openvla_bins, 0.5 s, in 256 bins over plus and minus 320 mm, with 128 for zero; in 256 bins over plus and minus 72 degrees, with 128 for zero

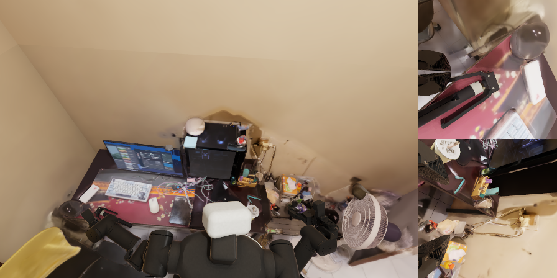R 512 388 1145, -25 -22 94, 95 -24 20, 92. L -713 565 1257, -41 25 88, 69 -54 48, 0. Camera 1367, 2 -65 -76

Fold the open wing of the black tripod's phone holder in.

128 128 128 128 128 128 255 132 124 131 127 134 134 0
